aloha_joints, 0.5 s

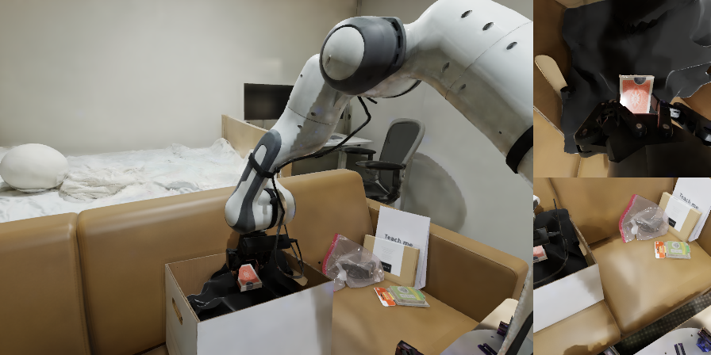R joints 8 50 3 -107 10 162 8, 617 111 219, 7 9 -99, 12 99 10, 66. Camera -13 453 742, 81 -52 -28, -54 -84 2
[0.137, 0.879, 0.047, -1.876, 0.174, 2.830, 0.145, 0.74]

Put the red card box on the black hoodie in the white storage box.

[0.138, 0.886, 0.047, -1.872, 0.174, 2.832, 0.145, 1.00]
